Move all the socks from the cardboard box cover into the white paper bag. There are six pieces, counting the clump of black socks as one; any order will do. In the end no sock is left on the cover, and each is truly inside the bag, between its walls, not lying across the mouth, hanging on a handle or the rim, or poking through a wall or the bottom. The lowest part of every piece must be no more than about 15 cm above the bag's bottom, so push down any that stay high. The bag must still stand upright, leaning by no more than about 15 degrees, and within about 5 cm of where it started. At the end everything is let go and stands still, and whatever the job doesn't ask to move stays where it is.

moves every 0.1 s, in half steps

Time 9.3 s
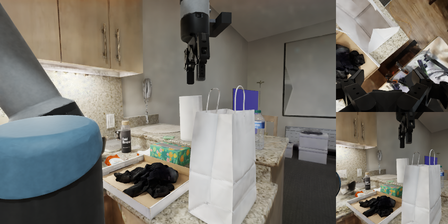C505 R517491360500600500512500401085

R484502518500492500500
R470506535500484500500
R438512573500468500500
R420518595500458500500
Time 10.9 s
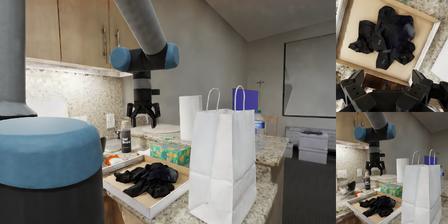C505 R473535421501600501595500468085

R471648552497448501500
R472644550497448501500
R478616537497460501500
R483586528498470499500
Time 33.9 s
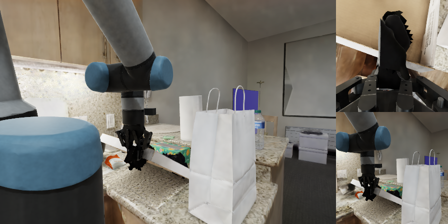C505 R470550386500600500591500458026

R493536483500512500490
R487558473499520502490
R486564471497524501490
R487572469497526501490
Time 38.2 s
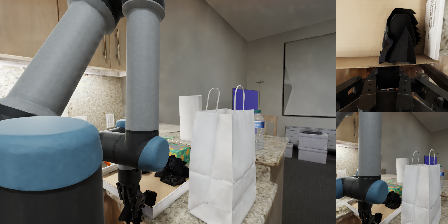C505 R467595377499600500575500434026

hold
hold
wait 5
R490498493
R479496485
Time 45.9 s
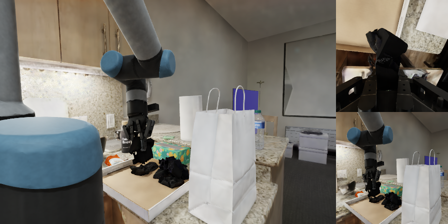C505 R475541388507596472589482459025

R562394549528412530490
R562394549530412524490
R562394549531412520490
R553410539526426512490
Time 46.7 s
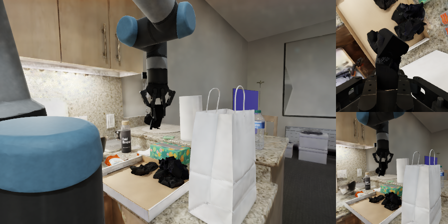C505 R490516399500600500595500530025

hold
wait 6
R508478496497510501490
R516456495497518503490
R536410490494536505490
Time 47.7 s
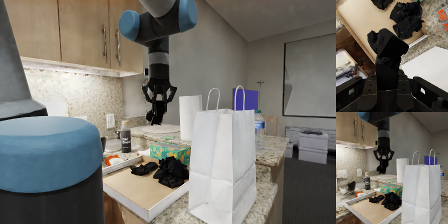C505 R492511399499600498597502523025

R548382486492546506490
R558356482489556507490
R558354480487558507490
R569358480486560506490
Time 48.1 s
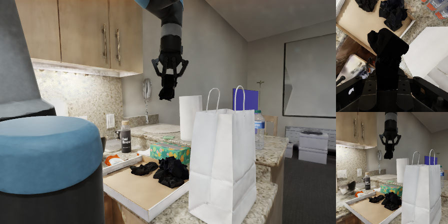C505 R502486396493599492599506490025

R580366477484560503490
R606394468484558503490
R625418463484558503490
R643454457482558503490
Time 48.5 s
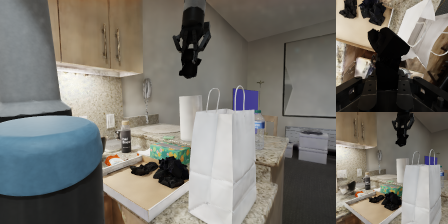C505 R521467390487598486589506454025

R650470456481558500490
R631506461484546499490
R609528467487536500490
R560564481494518500490
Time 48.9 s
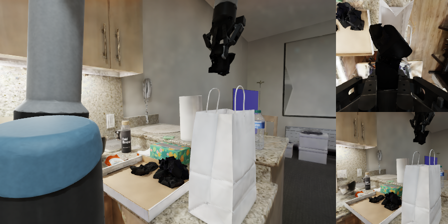C505 R543468384482597481573500432025

R530582491498508499490
R504590499
R501582498
R501574498
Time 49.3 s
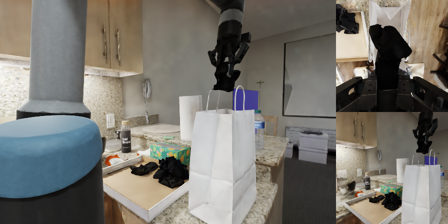C505 R545483383482597481572500430025

R499574497
R499572497
R499574497
R499568497
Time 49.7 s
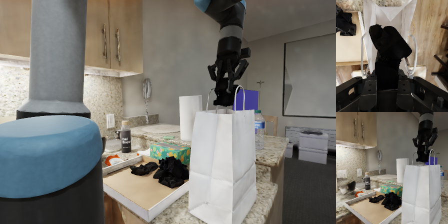C505 R545496383482597481572500430025

R501564498
R499540497
R501520498
R499504497
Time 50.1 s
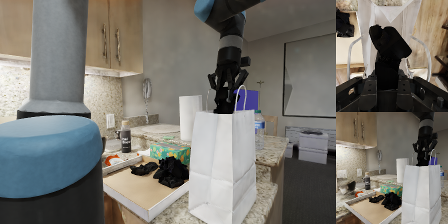C505 R545502383482597481572500430025

hold
hold
hold
hold
hold
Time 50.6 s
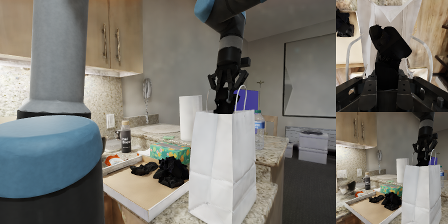C505 R545502383482597481572500430025

hold
hold
hold
hold
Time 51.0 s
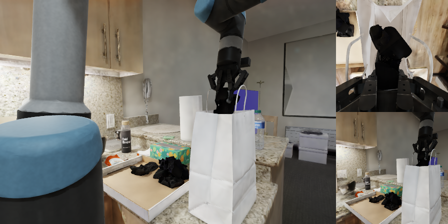C505 R545502383482597481572500430025

hold
hold
hold
R500498500500500500525
R500498500500500500525
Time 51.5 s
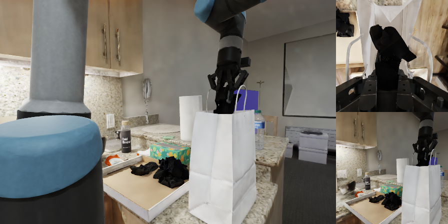C505 R545502383482597481572500430029

R500496500500500500525
R500496500500500500517
R505472506
R509450511
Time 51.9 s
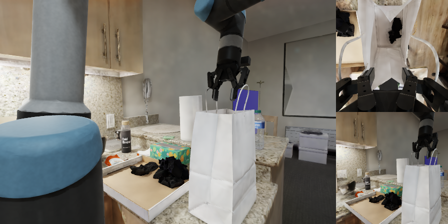C505 R545500383482597481572500430050

R516404524
R518378531
R474390557504484501536
R429426579510468503536
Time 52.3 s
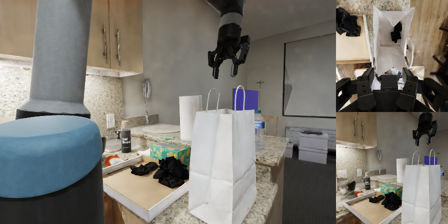C505 R544481390483597482575501434058

R382476595513450504534
R374496595515446505521
R369528591513442504508
R372542590513442504500
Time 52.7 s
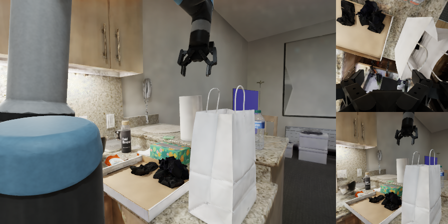C505 R522482407486598485592508463085

R383572585514442502500
R393586582514442502500
R403606577514442502500
R408612574512440502500
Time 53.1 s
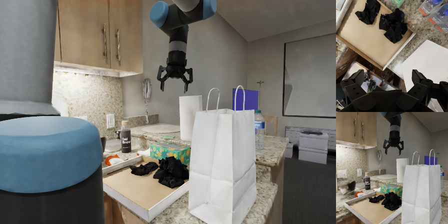C505 R503497421489599489599511499085

R411620571510442501500
R411620571510442501500
R411620571508442500500
R411620571509440499500
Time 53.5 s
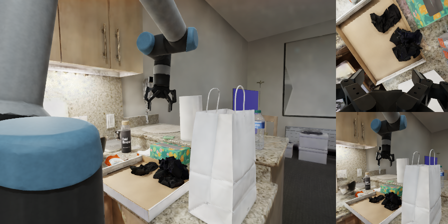C505 R488518434493599493593509535085

R411622571509440499500
R409622570509440499500
R409622570507442498500
R409622570508442496500
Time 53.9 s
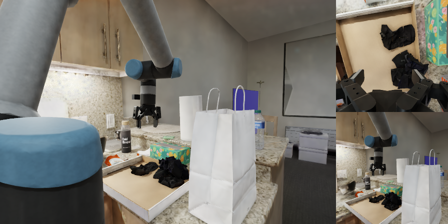C505 R472539447496600497574505567085

R412620567506442495500
R415618566506442495500
R431594552503456497500
R450570541503468497500
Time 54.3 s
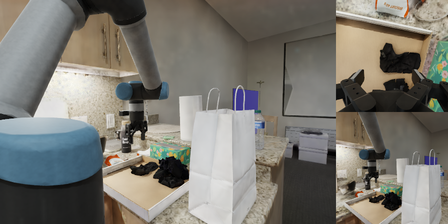C505 R458557457499600500549501587085

R475534519501484498500
R488516511500492500500
hold
hold
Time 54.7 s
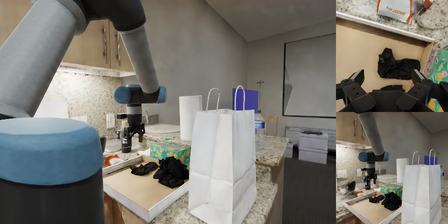C505 R456560459499600500545500589085

hold
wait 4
R496524499
R493546496
R489584495
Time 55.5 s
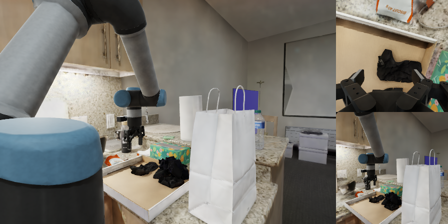C505 R456565459499600500545500589085

R488604492
R490616493
R494610494
R497586495
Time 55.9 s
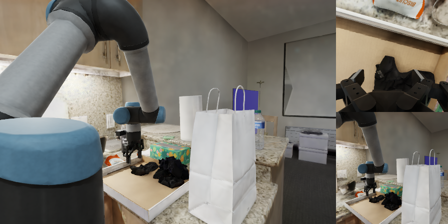C505 R454584459499600500545500589085

R497566495
R499548496
R499546496
R499528496500500500460
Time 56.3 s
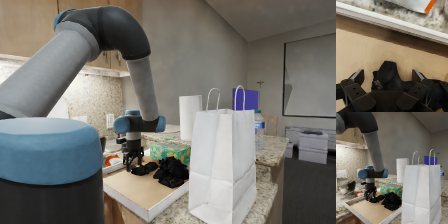C505 R454593458499600500545500589084

R499514497500500500460
R499500497500500500460
R501500498500500500460
R501498498500500500460
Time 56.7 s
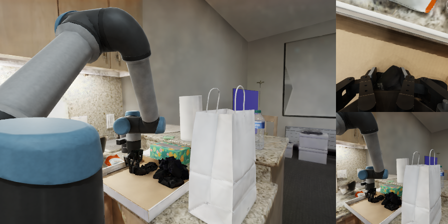C505 R454594459500600500545500590040

R501494498500500500460
R501496498500502500463
R501496498500502500463
R501500498500500500463
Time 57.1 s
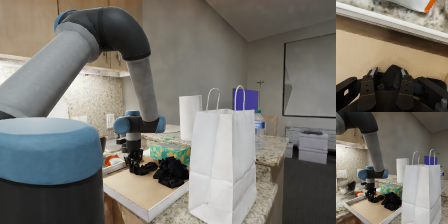C505 R454593459500600500545500589037

hold
R501476498
R501454498
R501418498500504500490
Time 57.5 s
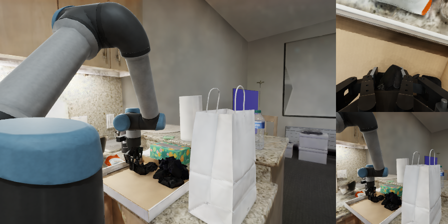C505 R454588458500600500545500589037

R501402498500508500490
R501370498500514500490
R502354501500518500490
R509338499501522498490
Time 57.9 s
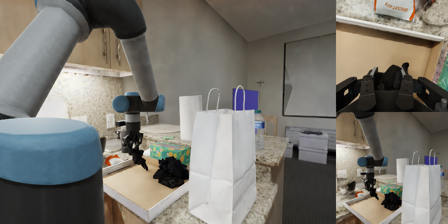C505 R454566458500600499552501585037

R514338494503524499490
R528342484503524499490
R537344476502524501490
R550350467500522500490
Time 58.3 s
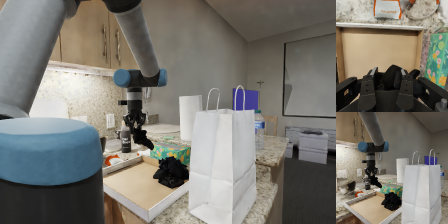C505 R459539454500600499564501577037

R556354461502522501490
R565362453502522501490
R570366449503524499490
R571370447501524498490
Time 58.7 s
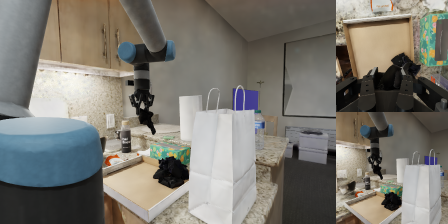C505 R470516446500600499574501567037

R570374449501522498490
R555400458502516501490
R543424469502512501490
R519460485502506501490
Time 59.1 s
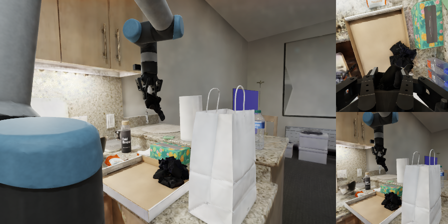C505 R479500439500600499580501559037

R510478495
R500494500
R502494501
R500494500
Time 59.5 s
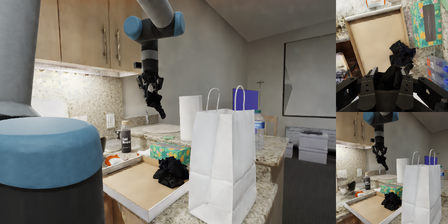C505 R480498439500600499581501559037

hold
hold
hold
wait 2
R512484489502500501490
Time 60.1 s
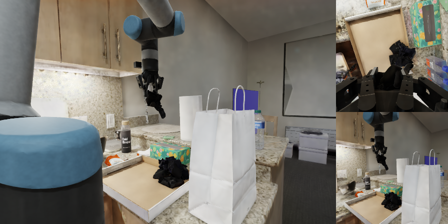C505 R480498438500600500581500559037

R525466481503498503490
R548430459508496509490
R563408444509492511490
R578386432513492512490
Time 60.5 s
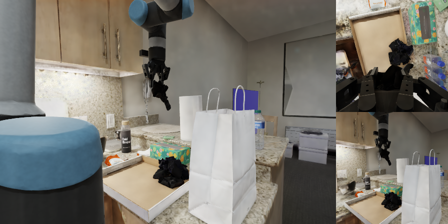C505 R489485431495600504579502561037

R580382431513492512490
R581380429515492513490
R580382431513492512490
R588392425513492510490
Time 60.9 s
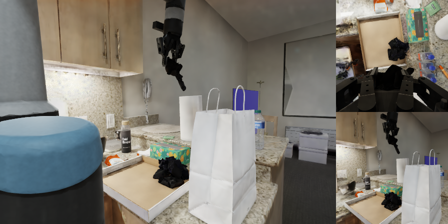C505 R503464419486598513576502565037

R594402420513492510490
R606426409515492511490
R611444405515492513490
R615470400513492512490
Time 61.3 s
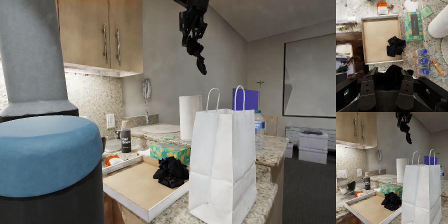C505 R522451402479595521572501569037

R615480400513492510490
R594508418510494507490
R574526437508496507490
R537556470
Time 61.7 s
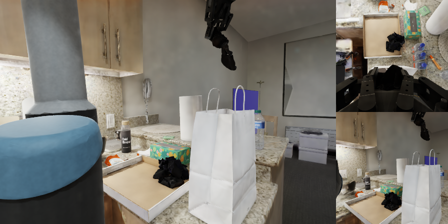C505 R538452389474593526570500572036

R517570486
R500588500
R501590498
R497594501
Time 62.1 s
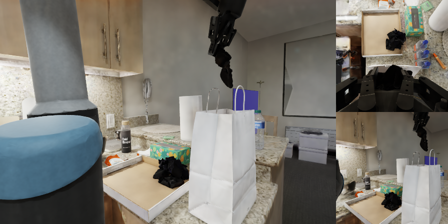C505 R539466388473593526570500572036

R494594505
R497590501
R501586496
R509584490
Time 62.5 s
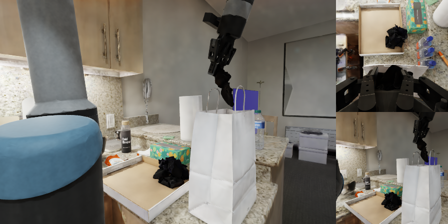C505 R539482388473593526570500572036

R510586487
R504588495497500497490
R492592506493500496490
R491598508482500484490
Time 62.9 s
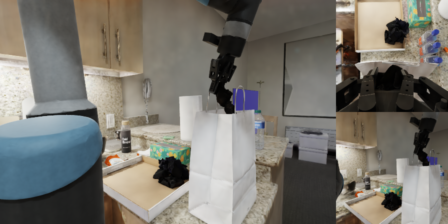C505 R539497388476594524570500572036

R498600499472500475490
R509598486469500472490
R516596482474500477490
R519596491487500490490
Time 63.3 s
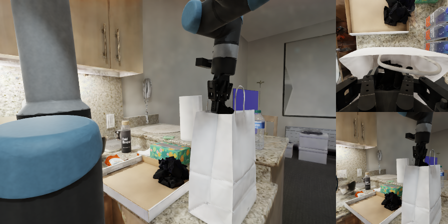C505 R541513386492599508570500572036

R519598506495500496490
R513588512
R505578510
R499546504
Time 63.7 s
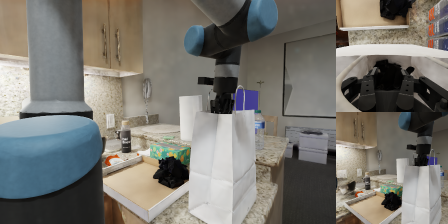C505 R544527388493599508570499572036

R497524501
R496508499
R498508499
R498506499
R498506499
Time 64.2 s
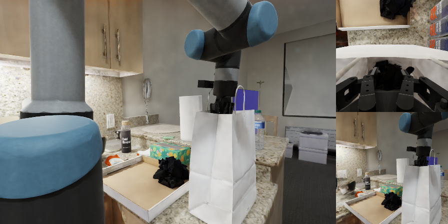C505 R544528388492599508570500572036

hold
hold
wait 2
R498500499500500500540
R498498499500500500540
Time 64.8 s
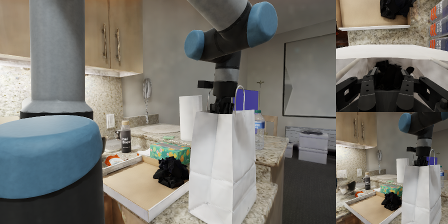C505 R544529388492599507570500572041

R500498500500500500540
R500496500500500500540
R503474499500500500527
R505450497500500500513
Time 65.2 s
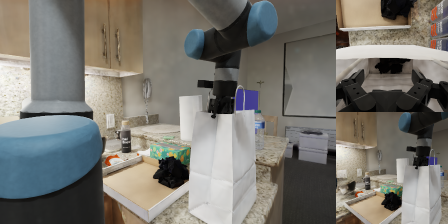C505 R543527387491599507570501572085

R510402495
R513372492
R514346490
R514342488
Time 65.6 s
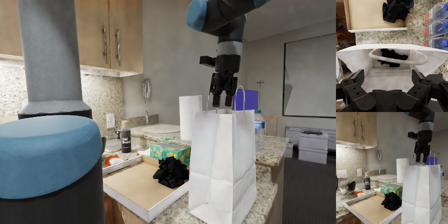C505 R545506386491599507570501572085

R509340492
R503340497
R454384526505510497500
R411426552508522496500
